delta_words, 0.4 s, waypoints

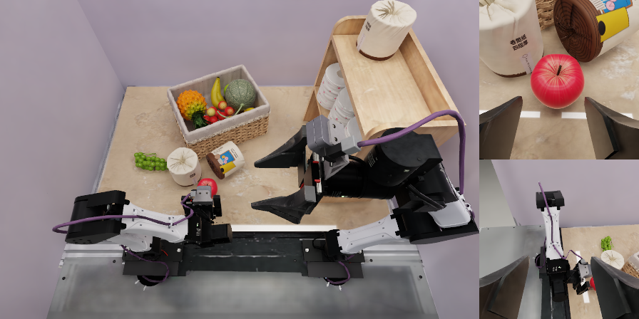R 31 401 176, -100 2 7, 7 0 100, 70. L -126 866 329, -3 26 97, 100 1 2, 69. Camera 945, 0 88 48, 100 0 0

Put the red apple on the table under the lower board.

R right 0 tipaway 0 close 1 L right 5 down 3 away 10 tipnear 1 open 15
